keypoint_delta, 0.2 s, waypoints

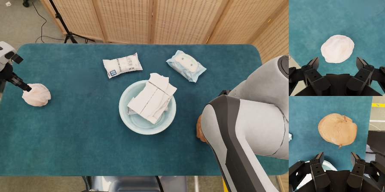R 258 575 144, 1 100 0, 1 0 -100, 59. L -524 690 324, 0 100 0, 83 0 -56, 83. Camera 849, 1 93 36, 100 -1 0

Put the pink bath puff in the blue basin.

R500500500500500495500500504 L500517500504501498496501503
